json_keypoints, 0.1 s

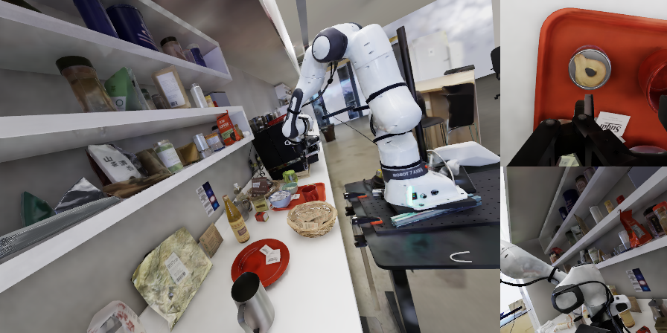R 371 -324 192, 0 0 -100, -9 100 0, 57. Camera 237 763 547, 41 -89 -20, -88 -32 -36
{"arm": {"points": [370.4, -323.9, 312.0, 374.3, -362.4, 192.0, 367.7, -285.3, 192.0]}}

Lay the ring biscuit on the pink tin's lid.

{"arm": {"points": [370.2, -324.6, 312.5, 374.2, -363.2, 192.5, 367.6, -285.5, 192.6]}}
